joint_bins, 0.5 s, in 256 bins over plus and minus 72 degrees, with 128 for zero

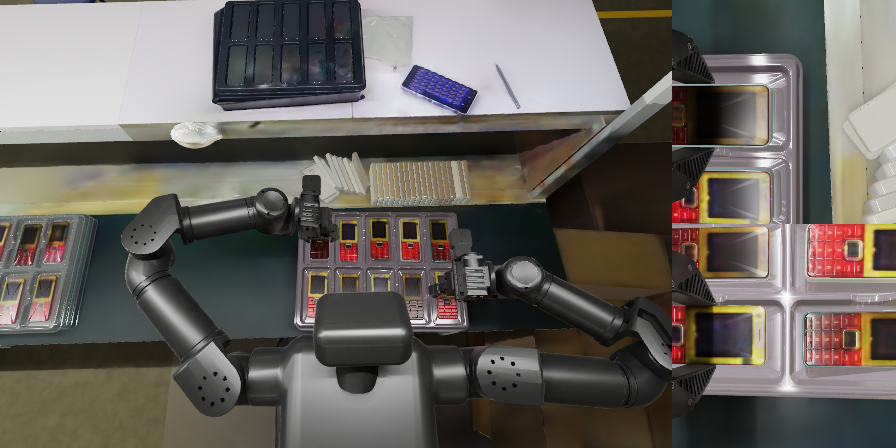R joints -94 -99 107 -150 -157 32 -77, 194 -280 105, 0 0 -100, -3 -100 0, 55. L joints -103 42 -110 -117 173 17 74, 371 75 100, -1 -1 -100, -4 -100 1, 60. Camera 29 32 1144, 35 -1 -94, -3 -100 -1

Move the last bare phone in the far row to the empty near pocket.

128 128 128 128 128 128 128 102 127 127 127 128 128 128 127 102
